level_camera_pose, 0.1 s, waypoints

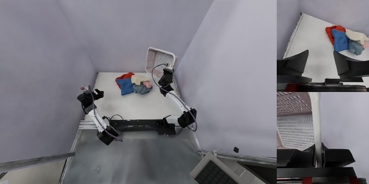R 318 535 558, 59 -18 79, 76 -21 -61, 11. L -372 728 429, 2 27 96, 94 -33 7, 88. Camera 957, 2 85 52, 100 -3 0
R580634390559482579576479439011 L407682357502527596594467507088

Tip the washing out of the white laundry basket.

R584647391562494578577489438000
